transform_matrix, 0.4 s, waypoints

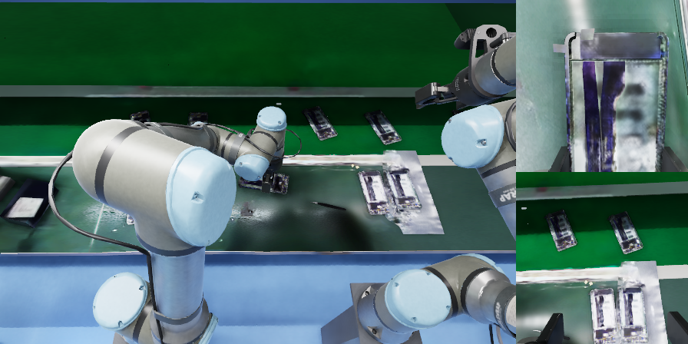R 375 -385 412, 47 -1 -88, -2 -100 0, 87. L 412 -16 19, 1 0 -100, 98 -20 1, 76. Camera -138 32 928, 54 -1 -84, -1 -100 1
right matrix: 0.882 -0.024 0.471 0.375 -0.021 -1.000 -0.012 -0.385 0.471 0.001 -0.882 0.412; gripper: 0.087
left matrix: 0.200 0.980 0.008 0.412 0.980 -0.200 0.005 -0.016 0.007 0.007 -1.000 0.019; gripper: 0.076

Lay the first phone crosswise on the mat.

left matrix: 0.015 1.000 0.000 0.371 1.000 -0.015 0.004 -0.029 0.004 0.000 -1.000 0.015; gripper: 0.035
